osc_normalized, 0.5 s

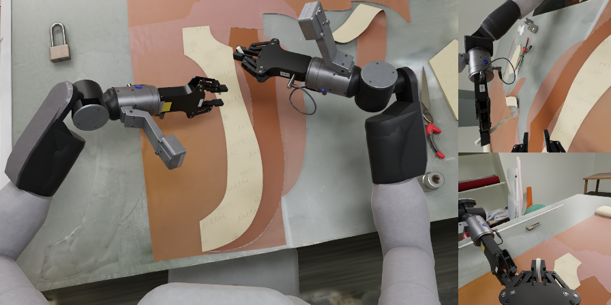R 525 -12 187, 35 91 -20, 90 -39 -20, 7. L 467 30 119, 28 -84 -46, -46 31 -83, 27. Camera 143 0 851, 27 1 -96, 1 -100 -1

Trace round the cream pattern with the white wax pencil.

[-0.015, -0.021, 0.208, -0.071, -0.310, 0.050, 1.00, 0.052, -0.026, 0.132, -0.384, 0.415, 0.017, 0.21]
